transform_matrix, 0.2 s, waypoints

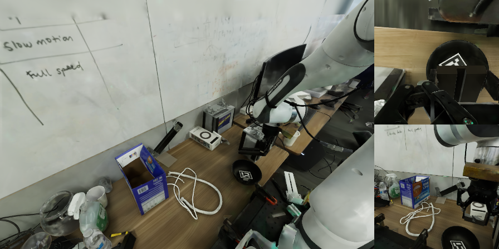R 287 -253 238, -12 9 -99, -8 99 10, 61. Camera 109 394 836, 63 -49 -60, -63 -77 -3
matrix: -0.989 -0.085 -0.121 0.287 -0.096 0.992 0.086 -0.253 0.113 0.097 -0.989 0.238; gripper: 0.061

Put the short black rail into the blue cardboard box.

matrix: -0.969 0.199 -0.145 0.349 0.177 0.973 0.151 -0.180 0.172 0.121 -0.978 0.274; gripper: 0.021
